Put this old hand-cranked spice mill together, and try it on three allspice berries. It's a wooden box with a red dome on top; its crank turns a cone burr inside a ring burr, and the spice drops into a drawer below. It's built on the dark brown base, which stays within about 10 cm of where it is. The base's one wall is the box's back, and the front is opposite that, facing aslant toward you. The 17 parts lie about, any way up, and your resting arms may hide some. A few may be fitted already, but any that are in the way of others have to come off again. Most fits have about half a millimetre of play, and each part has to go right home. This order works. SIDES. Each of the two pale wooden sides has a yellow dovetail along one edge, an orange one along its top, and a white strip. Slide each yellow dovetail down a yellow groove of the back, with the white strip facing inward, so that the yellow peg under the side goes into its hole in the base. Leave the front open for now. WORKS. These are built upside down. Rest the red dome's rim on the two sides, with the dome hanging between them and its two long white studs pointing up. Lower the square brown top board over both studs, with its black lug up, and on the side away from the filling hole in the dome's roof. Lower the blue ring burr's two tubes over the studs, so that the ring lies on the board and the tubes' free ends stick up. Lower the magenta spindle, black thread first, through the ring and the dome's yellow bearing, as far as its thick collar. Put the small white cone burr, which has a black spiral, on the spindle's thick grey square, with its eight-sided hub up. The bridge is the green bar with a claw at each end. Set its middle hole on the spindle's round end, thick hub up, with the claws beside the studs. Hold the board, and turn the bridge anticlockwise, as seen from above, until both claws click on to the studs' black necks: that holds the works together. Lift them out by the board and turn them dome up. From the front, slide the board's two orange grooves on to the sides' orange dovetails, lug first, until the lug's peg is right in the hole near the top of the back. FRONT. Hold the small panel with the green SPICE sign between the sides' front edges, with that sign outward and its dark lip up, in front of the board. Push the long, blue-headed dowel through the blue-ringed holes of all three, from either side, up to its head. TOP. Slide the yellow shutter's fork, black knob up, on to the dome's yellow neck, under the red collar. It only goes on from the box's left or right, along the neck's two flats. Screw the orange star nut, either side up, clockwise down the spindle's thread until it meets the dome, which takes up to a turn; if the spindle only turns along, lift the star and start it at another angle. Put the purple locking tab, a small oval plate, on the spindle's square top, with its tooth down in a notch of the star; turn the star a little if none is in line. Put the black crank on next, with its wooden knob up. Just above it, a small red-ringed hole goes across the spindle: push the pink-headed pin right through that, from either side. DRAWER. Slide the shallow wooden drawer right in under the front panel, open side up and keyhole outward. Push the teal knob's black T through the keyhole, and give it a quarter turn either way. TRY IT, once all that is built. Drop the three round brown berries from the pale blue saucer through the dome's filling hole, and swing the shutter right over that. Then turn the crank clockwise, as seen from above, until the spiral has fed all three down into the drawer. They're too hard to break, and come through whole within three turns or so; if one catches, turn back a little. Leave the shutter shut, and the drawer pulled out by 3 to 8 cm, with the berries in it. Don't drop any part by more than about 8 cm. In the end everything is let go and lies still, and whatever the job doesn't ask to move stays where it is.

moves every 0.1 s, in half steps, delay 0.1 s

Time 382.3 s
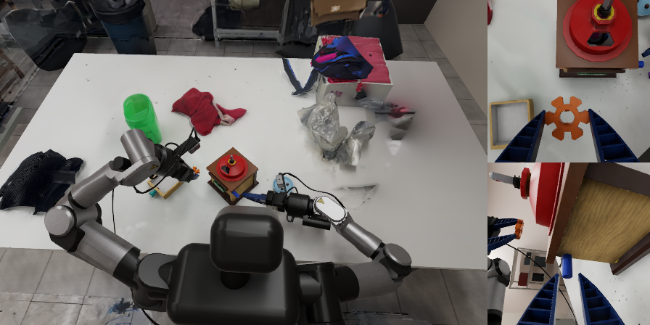C556 R502737372405514529519596518023e613718302 L457712383532588534573499432049e387676326

L524484510501494502490e519472510
L521482509500494500490
L521484509500494500490
L519486510502494499490
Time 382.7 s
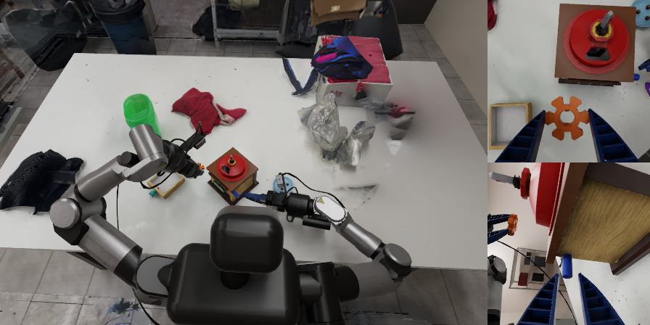C556 R502737372405514529519596518023e613718302 L462709385530589536577500436049e391672330

L522484511502494499490e518476509
L524484510500492500490e522470507
L524484510500492500490
L525484509500494500490
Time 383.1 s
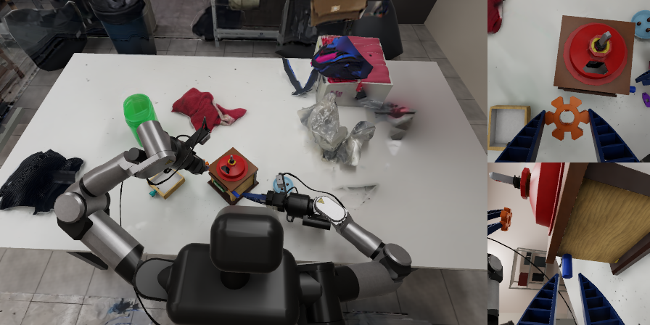C556 R502737372405514529519596518023e613718302 L465707387528588537580500440049e395669332

L524484512500494500490
L524486512502492499490e523472506
L519488510500492500490e519468497
L518488509500492500490
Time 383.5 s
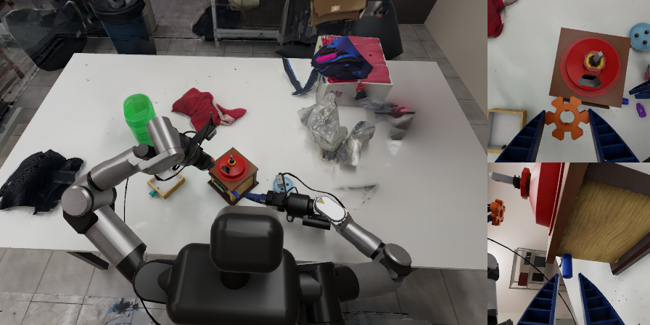C556 R502737372405514529519596518023e613718302 L471704390526588539583500444049e400666335

L524488510502492499490
L526488511503492501490
L527490513500492500490
L526490511500492500490e529476503
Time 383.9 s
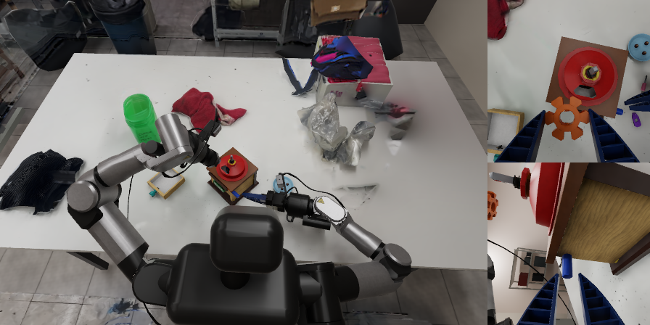C556 R502737372405514529519596518023e613718302 L476702392524588541586500449049e405662337

L523490513502490499490e528474501
L524488512502490499490
L518492509500494500490
L518496509501492502490
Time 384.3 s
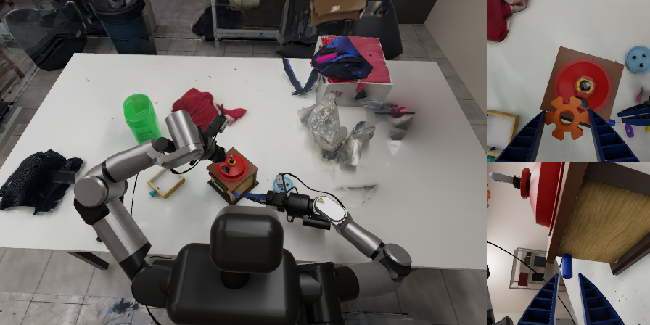C556 R502737372405514529519596518023e613718302 L481700394522588543589500455050e411659338

L519500510502490499490
L523502508502492499490
L519500510502490499490
L518500509502492499490
